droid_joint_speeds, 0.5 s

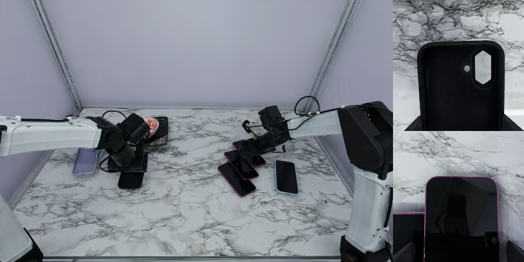R joints 19 114 70 -16 -10 -3, 432 -223 22, 43 32 -85, 44 -89 -12, 89. L joints -38 97 65 -41 -12 -37, 305 206 66, 37 0 -93, 1 -100 0, 74. Camera -180 -1 645, 76 -1 -65, 0 -100 1

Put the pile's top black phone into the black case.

[0.00, 0.00, 0.00, 0.00, 0.00, 0.00, 0.05, -0.38, 0.26, 0.29, -0.16, -0.07, -0.37, 0.32]
